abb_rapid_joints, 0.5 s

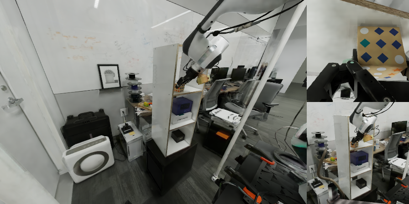R joints -122 -20 124 -125 77 164 -75, 662 -13 38, 60 8 -80, -18 98 -3, 58. Camera 170 517 215, 78 -49 -40, -52 -85 3
MoveAbsJ [-122.4,-19.8,123.6,-125.1,77.4,163.9,-74.6], vmax, fine, tool0;
g_MoveTo 58.1;

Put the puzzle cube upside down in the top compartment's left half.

MoveAbsJ [-122.4,-18.8,123.4,-125.3,77.3,164.1,-74.8], vmax, fine, tool0;
g_MoveTo 39.2;
